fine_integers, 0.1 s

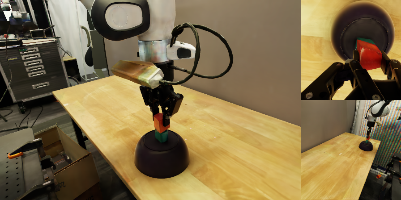R 530 -150 134, 0 -1 -100, -17 99 -1, 32. Camera 275 -526 409, 46 78 -43, 84 -54 -6
52979,-15013,13371,-2702,31276,-108,3169

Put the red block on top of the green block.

52807,-14781,13276,-2564,31268,-43,13
